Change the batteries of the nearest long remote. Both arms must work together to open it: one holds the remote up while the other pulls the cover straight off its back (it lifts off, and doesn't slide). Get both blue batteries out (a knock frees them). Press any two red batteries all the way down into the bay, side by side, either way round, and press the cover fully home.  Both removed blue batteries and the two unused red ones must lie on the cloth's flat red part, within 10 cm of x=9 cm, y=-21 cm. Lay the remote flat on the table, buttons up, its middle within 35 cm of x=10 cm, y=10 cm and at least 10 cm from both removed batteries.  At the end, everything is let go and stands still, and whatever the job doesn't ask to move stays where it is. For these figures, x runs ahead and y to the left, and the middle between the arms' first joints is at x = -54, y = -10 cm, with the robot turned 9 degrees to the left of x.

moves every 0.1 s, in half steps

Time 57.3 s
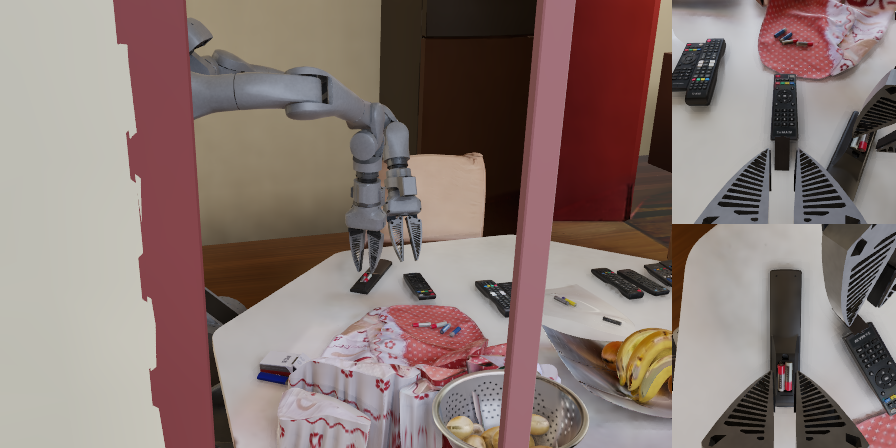C520 R525697706499600500593501464027e488582647 L554696719510585449402500481032e483586807

hold
hold
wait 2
R500506498500500502482
R500510498500500502482
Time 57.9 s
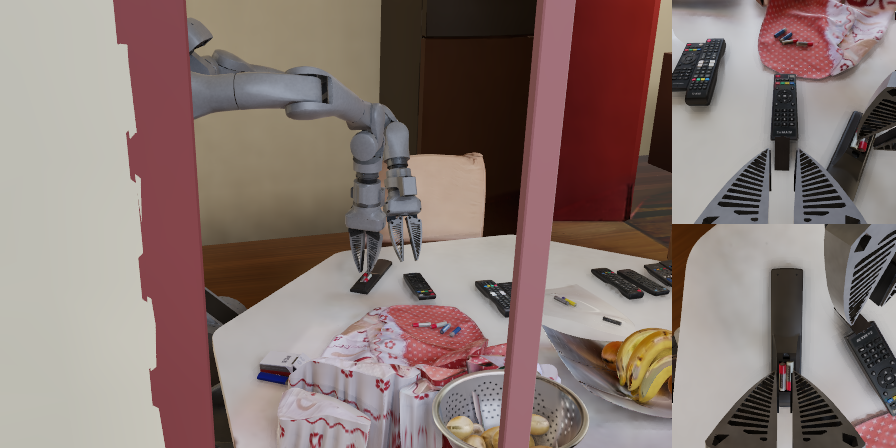C520 R525697705499600500593501464011e488582647 L554696719510585449402500481032e483586807

R504512498500500500492
R500514498e501486506
R498514498e501482508
R507502507
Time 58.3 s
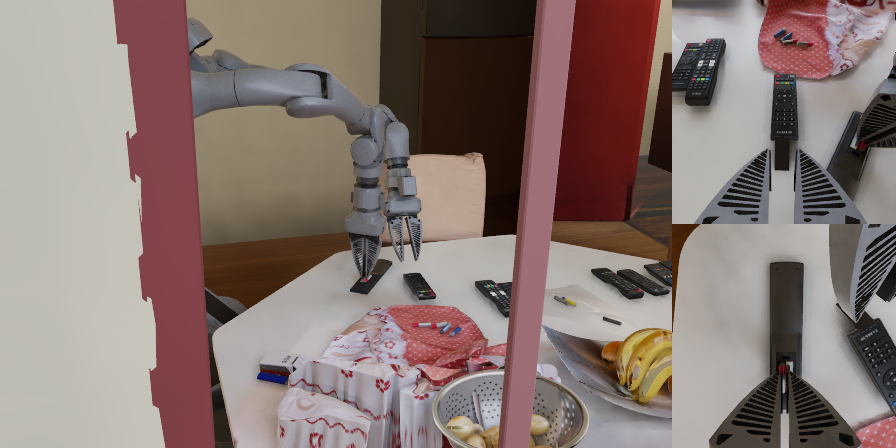C520 R524700705498600500593502464006e488580648 L554696719510585449402500481032e483586807

R504504504
R500506500
R500506500
R500508500e501490506
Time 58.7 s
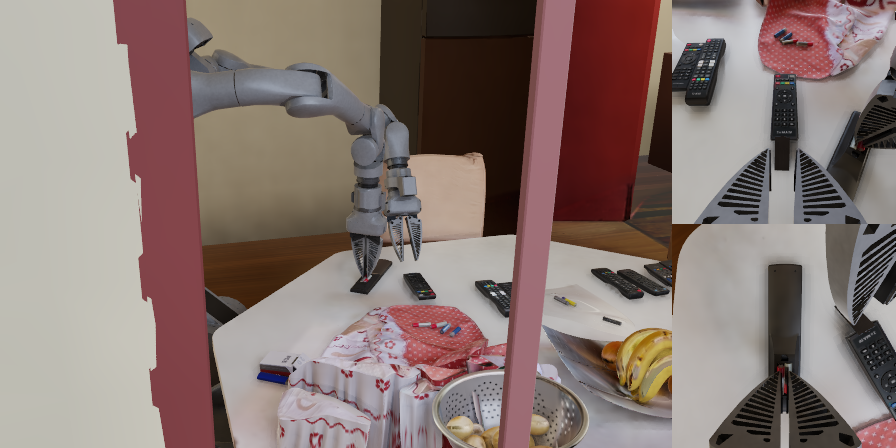C520 R525701705499600500593501464006e488580648 L554696719510585449402500481032e483586807

R498510500e501490508
R502500504
R502502504
R502504502
